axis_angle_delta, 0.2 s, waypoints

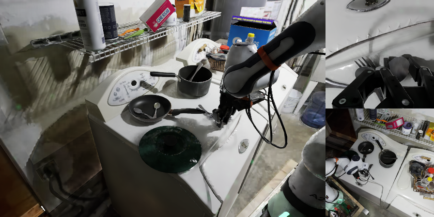R 356 -61 20, -1 0 -100, 7 100 0, 37. Camera 13 533 548, 64 -50 -58, -60 -80 2

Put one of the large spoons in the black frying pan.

position: 0.1 0.0 1.3; rotation: -0.18 -0.98 -0.04 0.7; gripper: 0.0
